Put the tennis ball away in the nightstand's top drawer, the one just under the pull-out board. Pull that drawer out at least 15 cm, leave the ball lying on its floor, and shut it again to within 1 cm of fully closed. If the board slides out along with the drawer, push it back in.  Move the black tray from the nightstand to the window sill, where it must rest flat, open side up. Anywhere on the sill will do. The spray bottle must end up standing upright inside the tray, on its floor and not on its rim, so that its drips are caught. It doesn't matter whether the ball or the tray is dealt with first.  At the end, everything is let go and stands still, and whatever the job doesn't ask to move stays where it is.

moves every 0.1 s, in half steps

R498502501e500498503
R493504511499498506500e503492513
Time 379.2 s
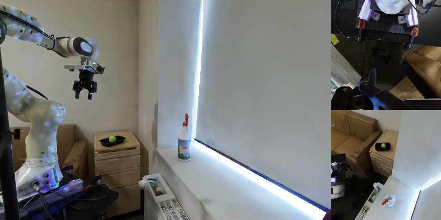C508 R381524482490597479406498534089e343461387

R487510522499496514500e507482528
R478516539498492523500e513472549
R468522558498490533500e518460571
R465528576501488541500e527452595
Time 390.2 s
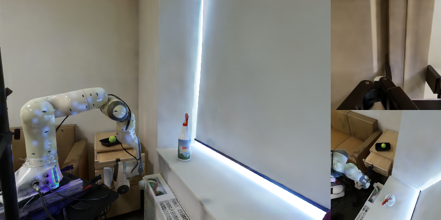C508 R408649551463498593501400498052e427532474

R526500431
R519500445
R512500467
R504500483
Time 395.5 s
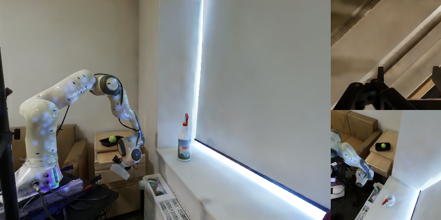C508 R412650541450556566421439492070e409500484

R494492484486470449500
R497492484486472449500
R498492486488472448500
R500492487489474449500
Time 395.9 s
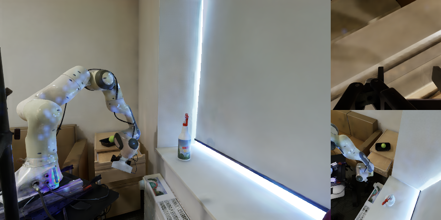C508 R412650540457571555410460482070e401493487

R502490490491476448500
R502490490491476448500
R504490489491476448500
R504488489492476450500
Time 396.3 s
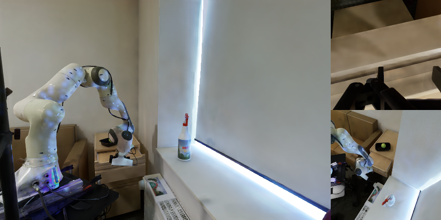C508 R412649539470583547406483471070e392489489

R502488499493478457500
R499488506493482464500
R495490519495490475500
R494492531497496484500e456500516
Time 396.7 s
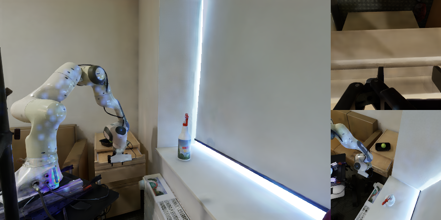C508 R411649540480588542407497463070e385487491

R492492540499498490500e460504518
R496494548499500493500
R488496567
R483500582499504496500
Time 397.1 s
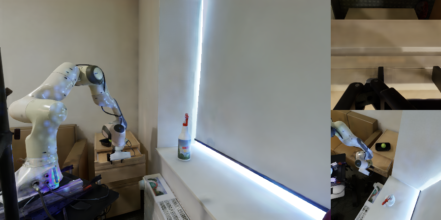C508 R408647546481589542408499461070e380487493

R483504582
R474508594
R471512600
R468514605496502498500
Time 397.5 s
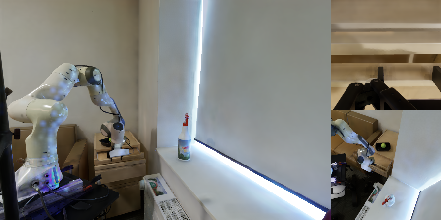C508 R404646557482589543408499462070e377489495

R475514589
R473514590
R473514593
R471516600
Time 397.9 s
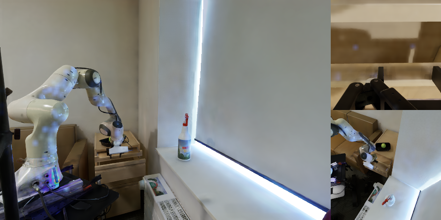C508 R399646568481589542408499462070e374493498

R476516587
R473516593
R473516596496502495500
R469516604496502495500
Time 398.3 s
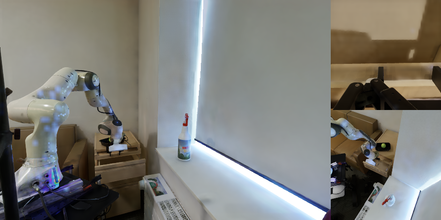C508 R395646579481589541408498462070e370496500

R475516589
R484516565
R496516539
R506514523
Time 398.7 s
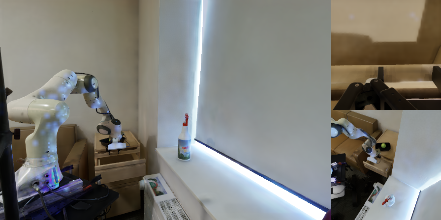C508 R392647586482590540408499462070e367500502

R506510523
R514494498
R524480472
R532466447
